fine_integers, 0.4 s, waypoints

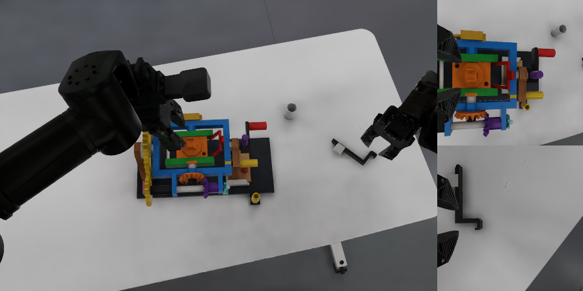R 468 -478 68, 1 1 -100, -77 -63 -1, 29. L 525 -15 232, -4 -30 -95, -99 14 0, 35. Camera 149 -28 1099, 36 -7 -93, -18 -98 0
46785,-47767,6794,-28274,13367,-70,2885,52453,-1504,23164,19048,-21846,2996,3474

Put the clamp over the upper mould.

46644,-47639,1366,-28306,13335,-49,2732,52456,-1501,23162,19054,-21845,3000,3636
